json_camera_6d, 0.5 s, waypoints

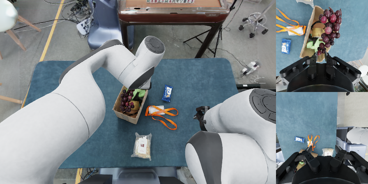R 231 146 546, 1 38 92, -1 92 -38, 85. L -24 -48 735, -23 30 93, -97 -9 -21, 25. Camera 880, 0 -39 -92
{"right": {"position": [0.231, 0.146, 0.546], "rotation": [1.000, 0.005, -0.011, -0.009, 0.925, -0.380], "gripper": 0.085}, "left": {"position": [-0.024, -0.048, 0.735], "rotation": [-0.016, 0.951, -0.308, -0.973, -0.086, -0.214], "gripper": 0.025}}

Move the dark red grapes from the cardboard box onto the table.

{"right": {"position": [0.228, 0.143, 0.549], "rotation": [1.000, 0.018, -0.001, -0.017, 0.925, -0.379], "gripper": 0.045}, "left": {"position": [-0.038, -0.018, 0.721], "rotation": [-0.017, 0.951, -0.308, -0.974, -0.086, -0.212], "gripper": 0.000}}
